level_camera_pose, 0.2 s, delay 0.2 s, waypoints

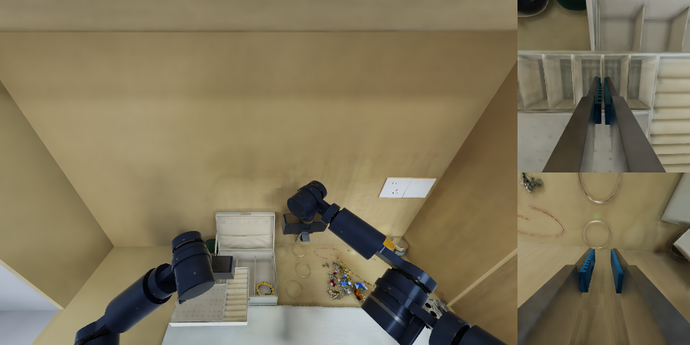R 167 624 486, -2 98 20, -100 0 -9, 19. L -155 624 323, 0 97 26, 100 0 1, 3. Base. Camera 716, 0 52 85, 100 0 0
R542656372498598520400500491019 L461656331500597526600500501003 B500500500

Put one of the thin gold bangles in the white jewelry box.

R544655374500598520400500499019 L461656331500596527600500501000
